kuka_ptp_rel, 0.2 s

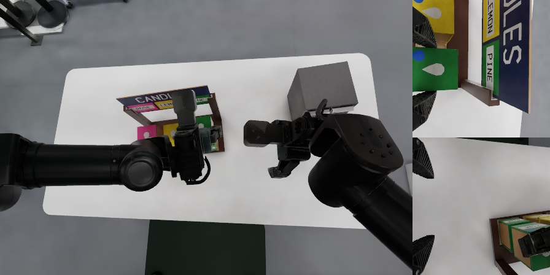R joints -87 -70 92 -111 -23 36 65, 431 -264 168, -1 31 -95, 100 0 -1, 81. L joints 83 173 67 -93 155 -12 71, 502 -72 160, 46 6 -88, 13 -99 0, 62. Camera 305 -201 861, 24 16 -96, 4 -99 -15

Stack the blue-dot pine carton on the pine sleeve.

R: GRIP(80.8)
L: PTP_REL {A1 0.71, A2 -0.01, A3 -0.51, A4 0.12, A5 -0.64, A6 -0.38, A7 -0.49}
L: GRIP(55.2)
